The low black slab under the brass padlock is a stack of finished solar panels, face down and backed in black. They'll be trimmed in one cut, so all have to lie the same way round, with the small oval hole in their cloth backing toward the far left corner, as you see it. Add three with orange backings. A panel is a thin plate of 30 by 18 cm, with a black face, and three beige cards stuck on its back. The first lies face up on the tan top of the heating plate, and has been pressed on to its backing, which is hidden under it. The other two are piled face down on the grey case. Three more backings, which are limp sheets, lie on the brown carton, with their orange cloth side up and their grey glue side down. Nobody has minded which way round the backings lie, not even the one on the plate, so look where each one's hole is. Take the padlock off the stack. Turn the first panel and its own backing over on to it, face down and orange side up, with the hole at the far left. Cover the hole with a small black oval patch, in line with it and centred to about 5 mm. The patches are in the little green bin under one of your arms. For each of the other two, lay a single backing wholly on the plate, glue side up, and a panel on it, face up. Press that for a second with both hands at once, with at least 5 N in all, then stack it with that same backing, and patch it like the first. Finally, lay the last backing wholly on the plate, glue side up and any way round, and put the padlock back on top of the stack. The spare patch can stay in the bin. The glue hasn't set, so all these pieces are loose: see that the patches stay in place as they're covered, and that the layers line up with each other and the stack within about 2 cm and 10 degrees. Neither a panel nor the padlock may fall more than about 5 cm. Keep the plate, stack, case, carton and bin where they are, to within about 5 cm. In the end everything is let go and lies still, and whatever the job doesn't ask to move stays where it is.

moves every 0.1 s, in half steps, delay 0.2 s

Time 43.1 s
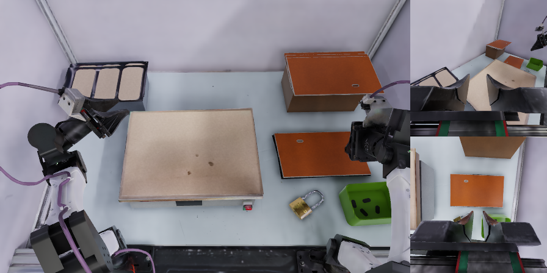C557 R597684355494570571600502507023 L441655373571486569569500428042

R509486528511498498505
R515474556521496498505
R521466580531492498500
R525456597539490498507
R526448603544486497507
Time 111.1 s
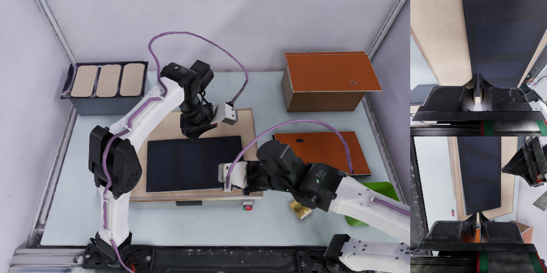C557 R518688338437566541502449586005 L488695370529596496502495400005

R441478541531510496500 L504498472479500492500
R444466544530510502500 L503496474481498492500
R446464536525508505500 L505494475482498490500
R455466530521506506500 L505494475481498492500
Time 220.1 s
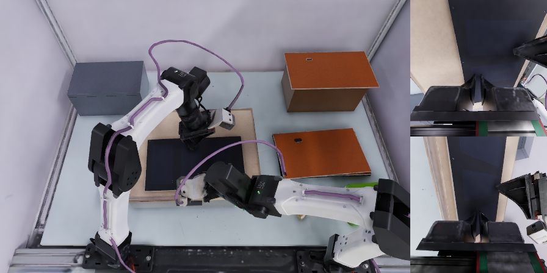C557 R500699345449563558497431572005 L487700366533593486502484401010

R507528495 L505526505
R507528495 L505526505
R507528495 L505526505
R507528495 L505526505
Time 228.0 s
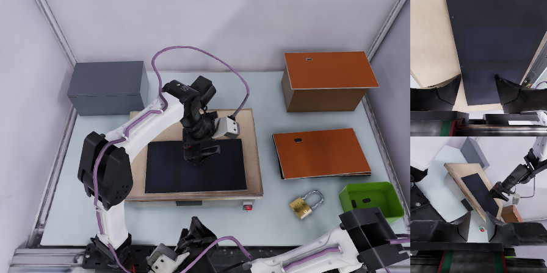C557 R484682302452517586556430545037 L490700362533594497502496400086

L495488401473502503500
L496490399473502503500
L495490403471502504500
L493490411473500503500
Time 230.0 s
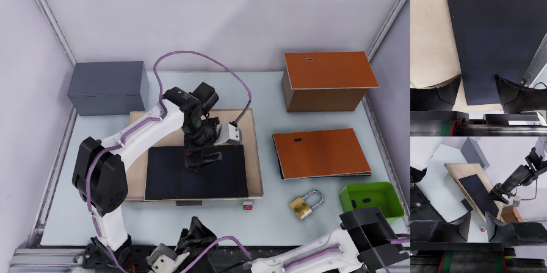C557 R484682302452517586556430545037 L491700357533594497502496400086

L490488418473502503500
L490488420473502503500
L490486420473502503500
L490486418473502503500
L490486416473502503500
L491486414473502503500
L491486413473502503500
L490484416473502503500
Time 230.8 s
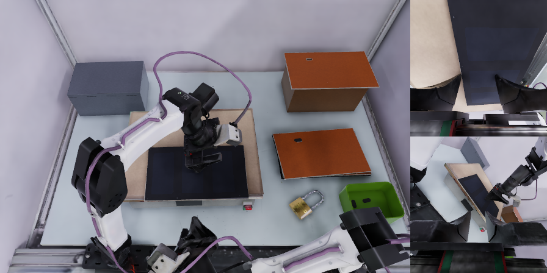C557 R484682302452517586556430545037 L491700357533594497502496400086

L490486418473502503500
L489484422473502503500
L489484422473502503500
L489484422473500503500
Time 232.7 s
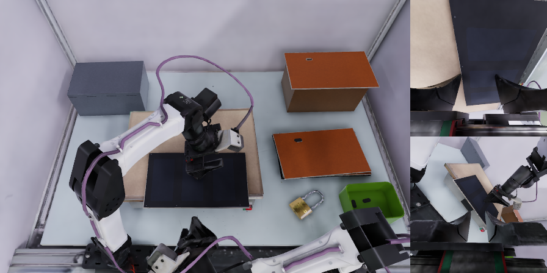C557 R484682302452517586556430545037 L492700347533594489501488401086

L489492502
L493494513506498501500
L498496520510498500500
L500498522511500498500
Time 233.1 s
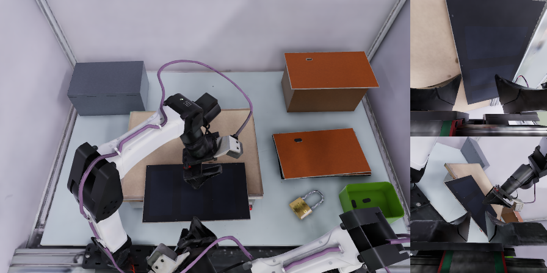C557 R484682302452517586556430545037 L490699342531593481502479402086

L502498523511500498500
L502498523510500500500
L502500521510500500500
L502500521508500500500
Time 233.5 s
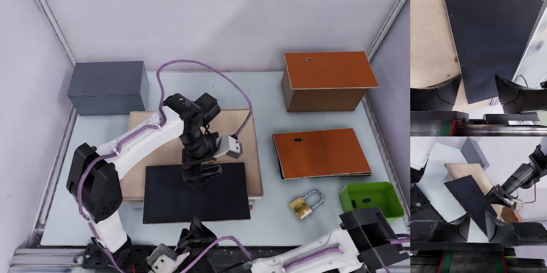C557 R484682302452517586556430545037 L490698342531593481502479402086

L502500519508500500500
L503500515506500499500
L505500513
L506498509
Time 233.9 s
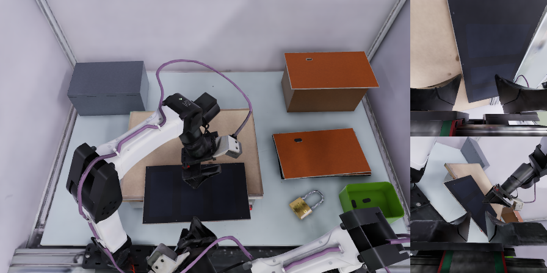C557 R484682302452517586556430545037 L489699343530594483502481402086

L505498505
L504500503
hold
hold
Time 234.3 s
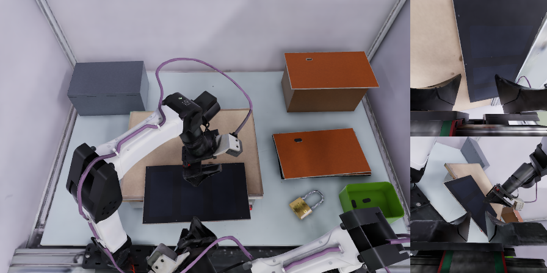C557 R484682302452517586556430545037 L490698344531594485502483401086

hold
R500514498509498487500 L501502504
R502528498519496475500 L500504508
R504542501529494465500 L500502512
R504548501537492458500 L500504512
R500548500539494457500 L500498512
R496544499541494457500 L498492508493500505500
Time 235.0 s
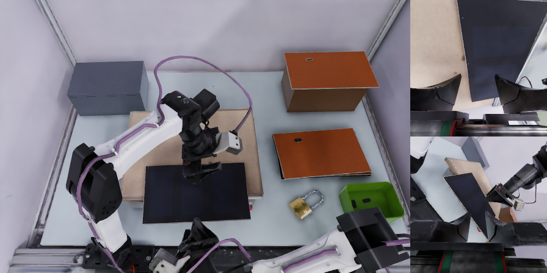C557 R486687302451516586545420541037 L490697346533594487502486401086

R496538499540494461500 L489466506492496500500
R498534500540496463500 L475444501490492498500
R498522500532498474500 L473448494490492498500
R498520498530498473500 L463454491487486491500
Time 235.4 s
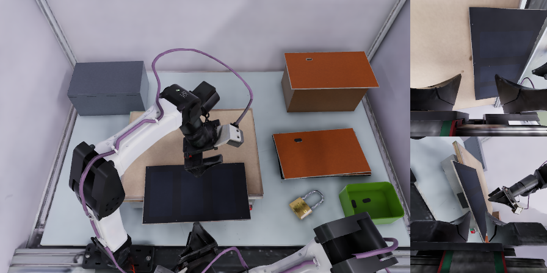C557 R486694303449512585527408528037 L491692350535593490502488401086

R500524498532496472500 L456460487485480483500
R503530505533496468500 L442456492487472473500
R502536509533496466500 L436450495491468464500
R500522518525496477500 L438452492492468460500
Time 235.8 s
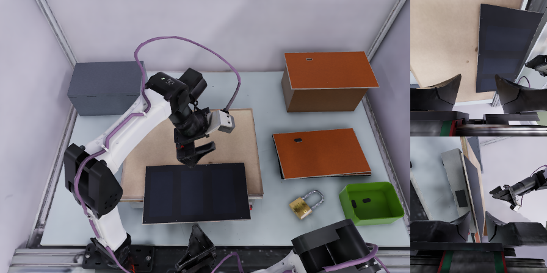C557 R486698303448506585513402515037 L486686354540592493511488401086

R495508525517496485500 L446460493490468457500
R494502538510496492500 L455464501490468457500
R492502547507498495500 L458466506493470456500
R491506547505498495500 L462464509495470454500
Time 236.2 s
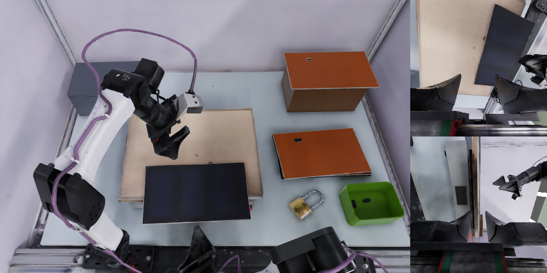C557 R488702304448503585500400504037 L472678356554584503530485406086

R489508545503496496500 L462460509495470452500
R488510530503494496500 L461458511498470451500
R490510518503494496500 L463456513500470449500
R491508506503494496500 L463456513500470449500
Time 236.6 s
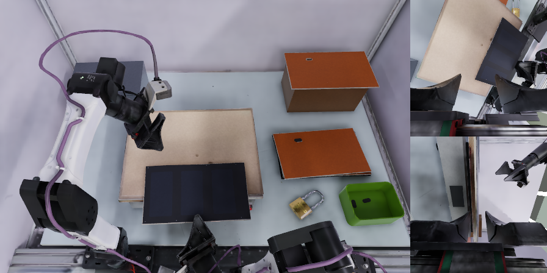C557 R488701312449502586500400502037 L460672360567572518547477415086

R491508502503494496500 L465454513500470449500
R493510503503496496500 L484464507500482459500
R493510503 L489466506498484461500
R493510503 L491468504497484463500
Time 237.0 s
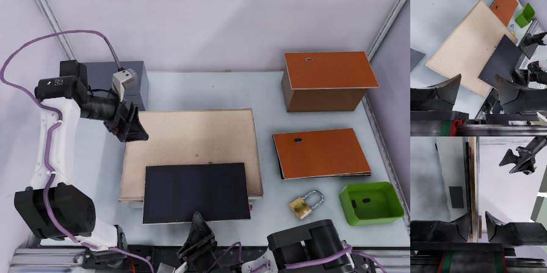C557 R487701313448502585500400502037 L450667364574559533558470424086

R495510503 L487468505497482463500
R497506504 L493476503498486469500
L500478500498490471500
L504478499497492473500
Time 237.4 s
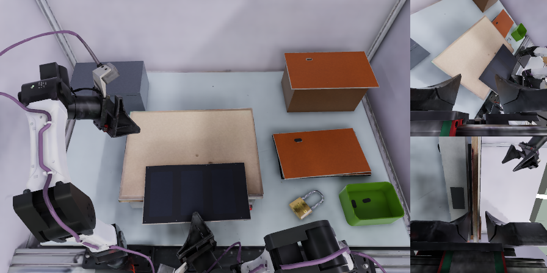C557 R487702313447502585498400501037 L446664366576551541562464430086

L500478500499492473500
L498480500499492475500
L500480500499494475500
L502480498499494475500
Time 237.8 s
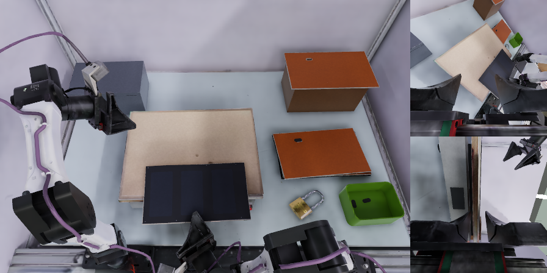C557 R487702313447502585498400501037 L443662367577546545563461433086

L502482500499494475500
L504484499498496477500
L509486496498498481500
L513488495499500484500
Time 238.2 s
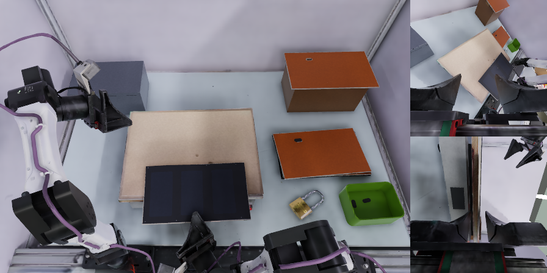C557 R487702313447502585498400501037 L441661368577542549564458436086

L516490493499502485500
L514492493499502485500
L514492493499502485500
L513494495498502487500
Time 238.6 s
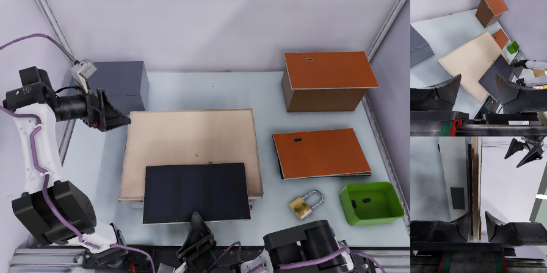C557 R487702313447502585498400501037 L441660369577541550564457436086

L509494496500502492500
L504496499
hold
hold
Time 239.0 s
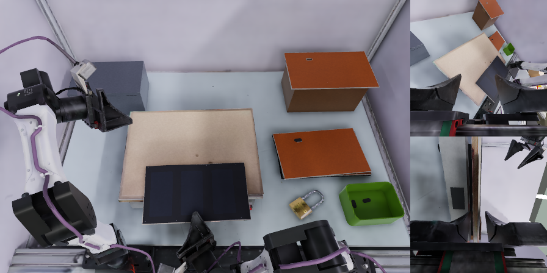C557 R487702313447502585498400501037 L443659368579536549561453436086

hold
hold
R500498500500500500462
R500498500500500500462
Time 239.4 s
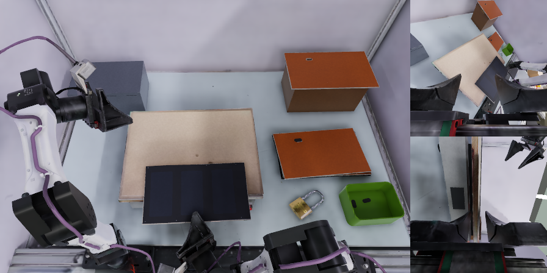C557 R487702313447502585498400501037 L443659368580536549560452436086

R500500500500500500476
R500500500500500500495
R500502500500500500495
R500502500500500500495
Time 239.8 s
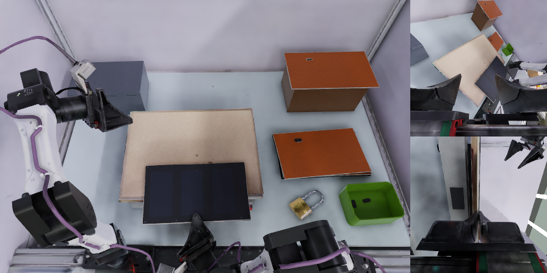C557 R487702313447502585499400501005 L443659368580536549560452436086

R500480500
R500458500
R500436500499500504495
R500416500500500510495
R500400500499500526495
R498394500498500538495
R500392500499500547495
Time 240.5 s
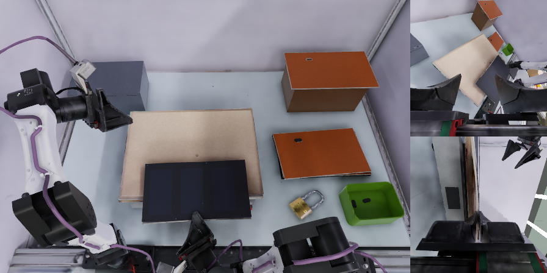C557 R487697313447501585500400501005 L443659368580536549560453436086

R502384500499500555495
R506400501499500545495
R508420502499500535495
R510440502500500522495
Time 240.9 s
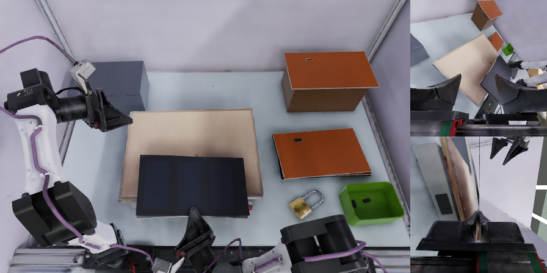C557 R485687313447494585516401503005 L443659368580536549560453436086

R508452502501500516495
R508458502502498513495
R506458501502498513495
R506462501502498511495
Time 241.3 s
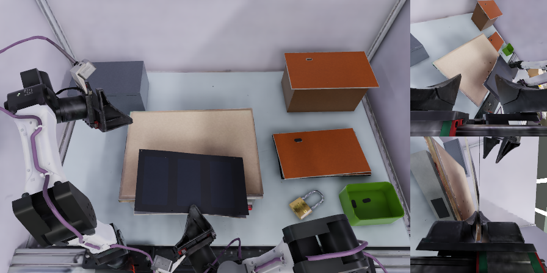C557 R485683313448490585523403503005 L443659368580536549560453436086

R502474500500498508495
R498490500
R494500499
R494504499
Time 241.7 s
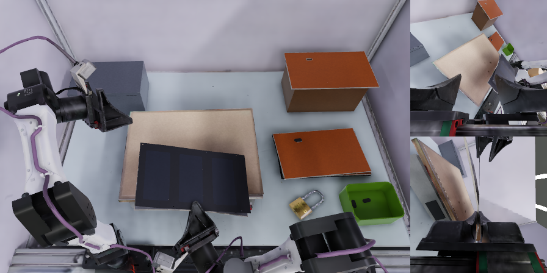C557 R487678313449487585529404503005 L443659368580536549561453436086

R494504499
R496504497
R496504497
R498504500
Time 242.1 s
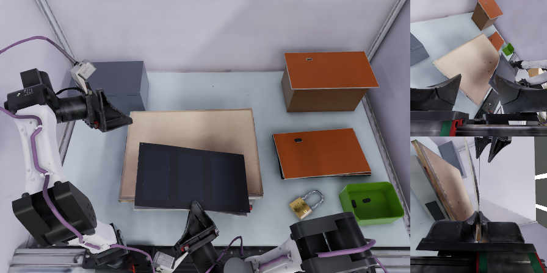C557 R487678313449487585529404503005 L443659368580536549561453436086

R498504500
R498504500
R498504500
R500504500
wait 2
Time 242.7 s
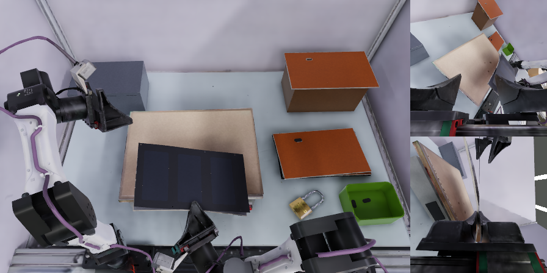C557 R486678313448487584528404503005 L443659368580536549561453436086

hold
R526478511493504513495
R551454520484508527495
R575432532478512540495
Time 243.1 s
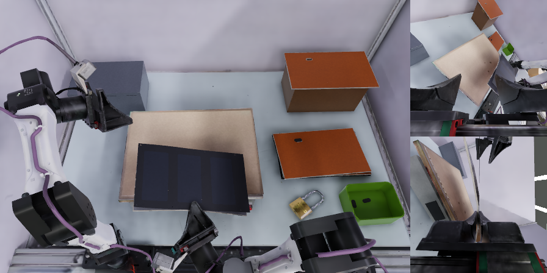C557 R486678313448487584528404503005 L443659368580536549561453436086

R592424539472516547495
R594436541470518547495
R590452539471518541495
R587466536472516537495
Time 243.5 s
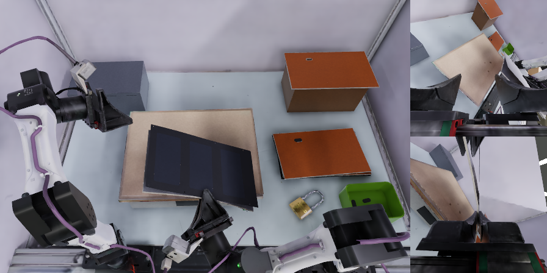C557 R497662318455484588552415511005 L443659368580536549561453436086

R585474535472516535495
R583478535472516535495
R579482534474518536495
R573490533474518536495
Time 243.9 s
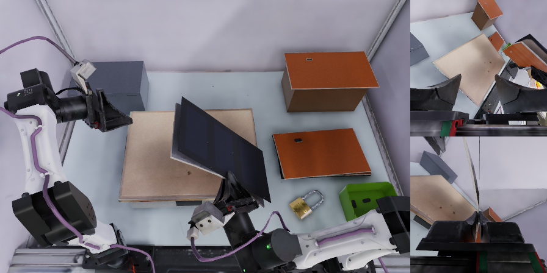C557 R510651323465486592572433517005 L443659368580536549561453436086

R569490530474518536495
R569490530476516538495
R571486531477518542495
R569494530477518542495
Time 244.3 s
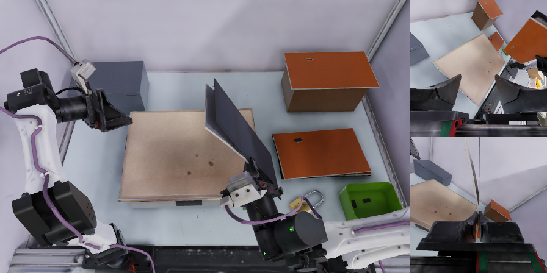C557 R522646329474490596586453518005 L443659368580536549561453436086

R565502530477518542495
R562512529480518541495
R564520527480520541495
R562526527481520541495
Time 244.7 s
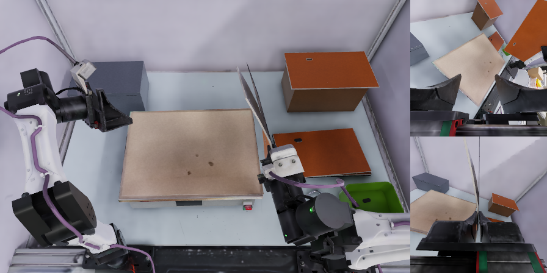C557 R534641334484493598597479514005 L443659368580536549561453436086

R560528526481520543495
R558534526485520546495
R556538528485518546495
R554544527487518546495
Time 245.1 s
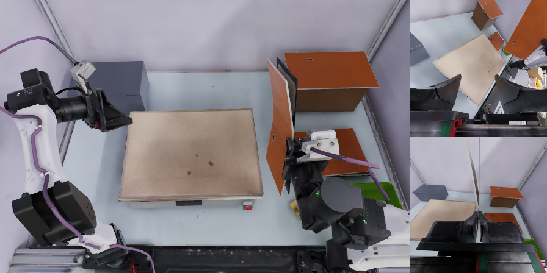C557 R545642338496498600600503504005 L443659368580536549561453436086

R554544527487520546495
R552546525488520549495
R552548525490520549495
R550554526492520549495
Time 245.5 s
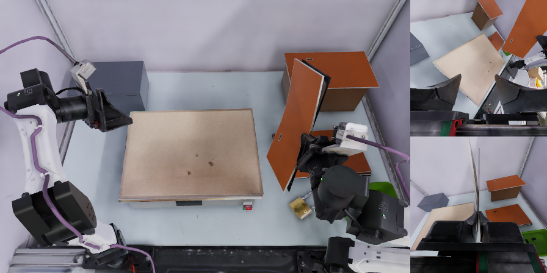C557 R556646343506504600596526494005 L443659368580536549561453436086

R549562528492522549495
R545576529492522547495
R543578529494520550495
R541586531496520548495
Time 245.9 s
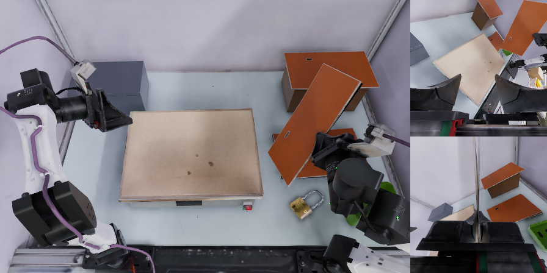C557 R567651346516509598584551482005 L443659368580536549561453436086

R541586529498520551495
R522560523500514539495
R519556526504512540495
R521554527508514542495
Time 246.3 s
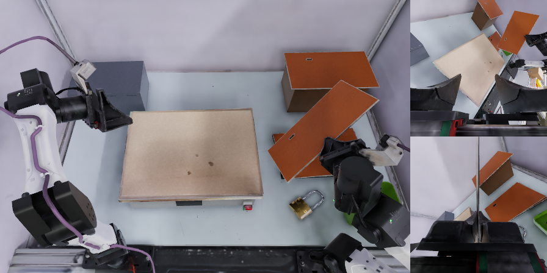C557 R576665349525517595570565470005 L443659368580536549561453436086

R525550527507516536495
R529554526509518536495
R525552529512518539495
R527550530515518538495
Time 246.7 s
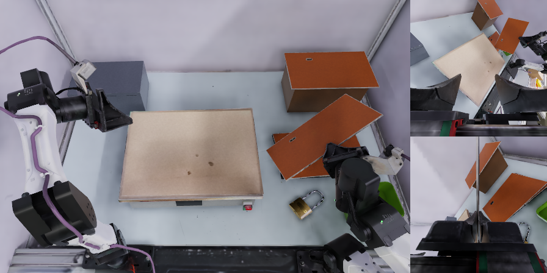C557 R580674351528523593557574465005 L443659368580536549561453436086

R531556529515520538495
R531552531517520538495
R531546531517520536495
R534550531519522537495
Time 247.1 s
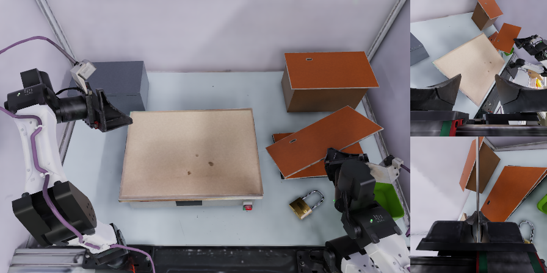C557 R584684353533527590542581460005 L443659368580536549561453436086

R532548533520522535495
R531548531520522533495
R522524525520516524495
R520508524522514521495
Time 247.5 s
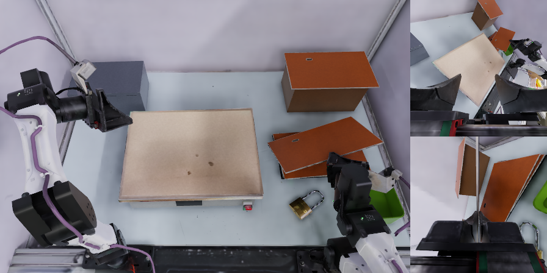C557 R590698356538533587522587457005 L443659368580536549561453436086

R520500522523514519495
R524508521519516516495
R523514517516514513495
R520510514514512511495
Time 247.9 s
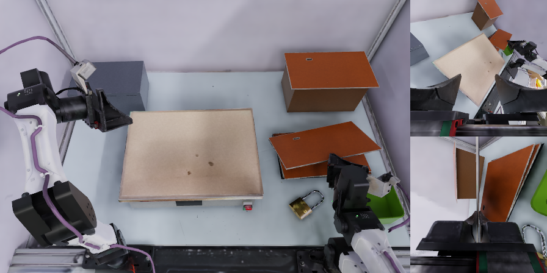C557 R592701358539533586512591460005 L443659368580536549561453436086

R518502514516512509495
R518498514514512509495
R518502512515512507495
R520502510513512507495
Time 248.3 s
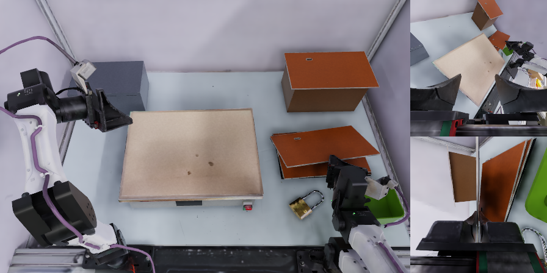C557 R594705359540535585506591460005 L443659368580536549561453436086

R517502507513510505495
R515494507512510502495
R513490505512508500495
R511490504510508500495
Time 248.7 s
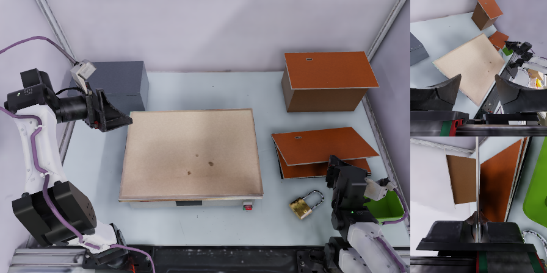C557 R595707360540535584502592461005 L443659368580536549561453436086

R512492502508508500495
R512494502508508500495
R512494502506508499495
R510494502506506499495
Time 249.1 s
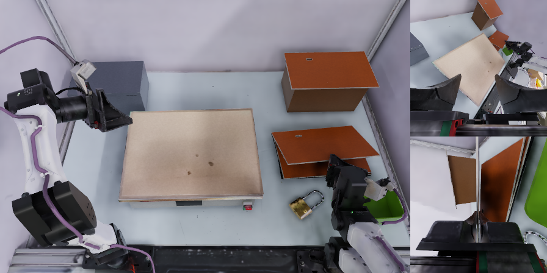C557 R595707360541534585501593463005 L443659368580536549561453436086

R508490502506506499495
R506492501
R504496501
hold
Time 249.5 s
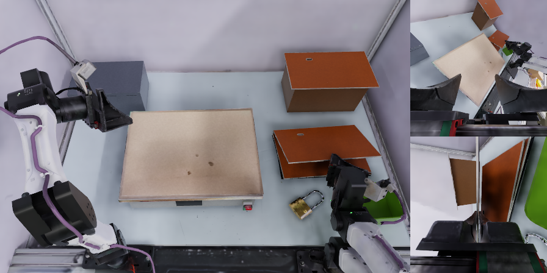C557 R596706360543532585500594465005 L443659368580536549561453436086

hold
R498504500
R498504500
R498504500
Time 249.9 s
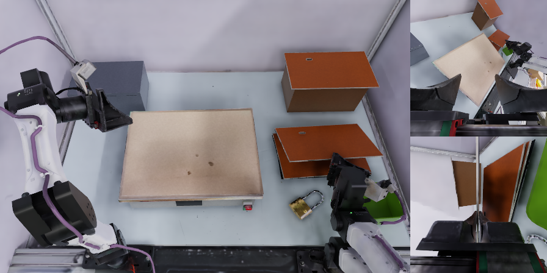C557 R597706360544531584500594466005 L443659368580536549561453436086

R498504500
R498504500
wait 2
R498510498
R496518497
R496526497498500500495
R498522500
R500512500491500496514
R500514498476500495506
R501518496462498494516
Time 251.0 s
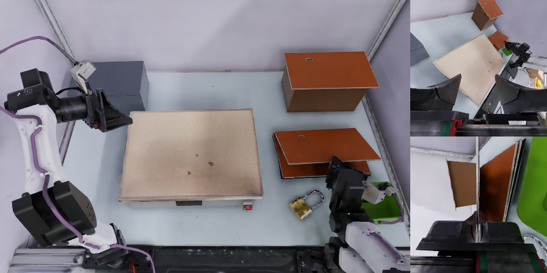C557 R597710360544532584499594465005 L443659368580536549561453436086

R501516496455498493507
R500524488453498492510
R498542477451496492500
R500554467451496492505
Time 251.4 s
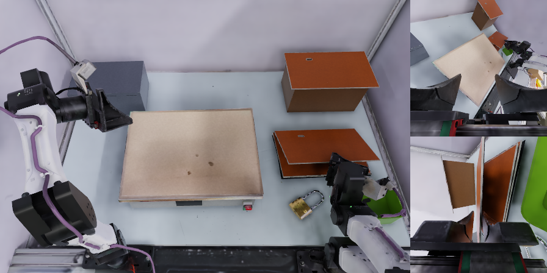C557 R597709361544542579499589454021 L443659368580536549561453436086

R501550465453496492500
R502542468455496493505
R502536470459496492500
R502524462467496493500
